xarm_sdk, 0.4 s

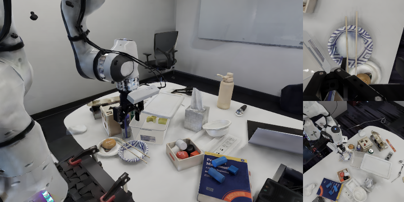R 383 74 221, -1 0 -100, -100 -2 1, 80. Camera -17 -461 649, 63 64 -44, 70 -71 -2
arm.set_servo_cartesian([382.8, 73.7, 221.0, 179.3, 0.1, -89.0])
arm.set_gripper_position(769)

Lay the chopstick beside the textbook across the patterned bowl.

arm.set_servo_cartesian([386.2, 74.2, 223.5, 180.1, 0.2, -89.2])
arm.set_gripper_position(774)
